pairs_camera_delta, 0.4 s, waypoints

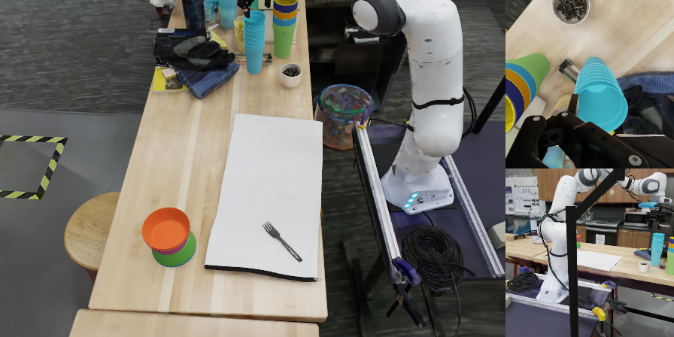R 15 -512 1327, -1 60 80, -74 54 -41, 88. Camera 1012, 0 -61 -80

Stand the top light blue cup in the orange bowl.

position x=-10 y=-37 z=+22 rotation rx=-0.8 ry=+1.3 rz=+0.4 grip=+1
